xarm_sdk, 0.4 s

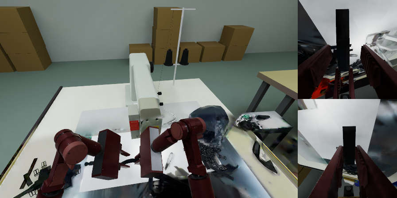R 471 37 120, 21 43 -88, -97 -4 -26, 16. L 476 87 109, 26 -49 -83, 96 5 27, 41. Base. Camera 139 0 689, 81 -1 -59, -1 -100 1
right.set_servo_cartesian([471.1, 37.0, 120.2, -163.8, 24.0, -80.8])
right.set_gripper_position(144)
left.set_servo_cartesian([475.7, 87.3, 109.5, 162.2, 29.0, 84.1])
left.set_gripper_position(380)
base.move(0.0, 0.0, 0.0)

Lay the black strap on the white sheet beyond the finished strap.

right.set_servo_cartesian([471.2, 36.9, 120.2, -163.8, 24.1, -80.9])
right.set_gripper_position(2)
left.set_servo_cartesian([475.1, 86.8, 101.3, 162.5, 28.8, 84.5])
left.set_gripper_position(76)
base.move(-0.1, 0.2, 0.0)
